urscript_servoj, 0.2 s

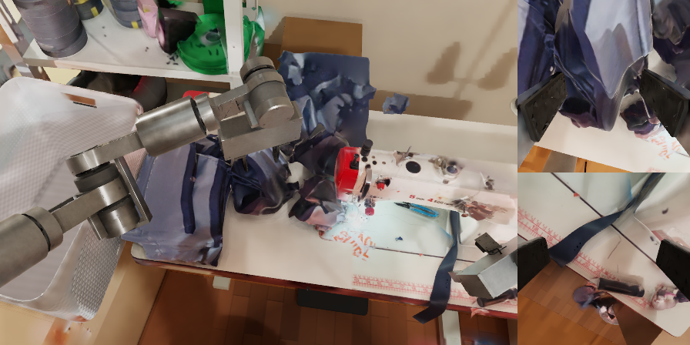R joints 135 -61 -91 -115 42 137 -18, 414 -425 112, 31 2 -95, 59 -78 18, 94. L joints -150 -109 152 -58 -39 100 -90, 587 45 126, 11 0 -99, 45 -89 5, 66. Camera 66 -30 930, 52 8 -85, 15 -99 0
servoj([2.3498, -1.0665, -1.5965, -2.0123, 0.7293, 2.3871, -0.3098]) # right
rq_move(0) # right
servoj([-2.6160, -1.8952, 2.6562, -1.0184, -0.6857, 1.7417, -1.5693]) # left
rq_move(76) # left

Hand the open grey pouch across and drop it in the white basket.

servoj([-2.5984, -1.8944, 2.6654, -1.0043, -0.6740, 1.7165, -1.5637]) # left
rq_move(81) # left
